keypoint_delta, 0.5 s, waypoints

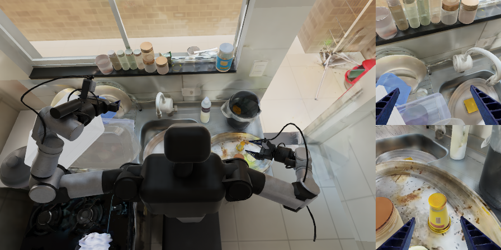R 339 1100 447, -81 38 45, 48 0 88, 64. L -373 697 516, 18 57 80, 97 2 -23, 103. Camera 1296, -2 88 48, 100 2 0

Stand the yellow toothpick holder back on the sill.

R473513515508499516491499484
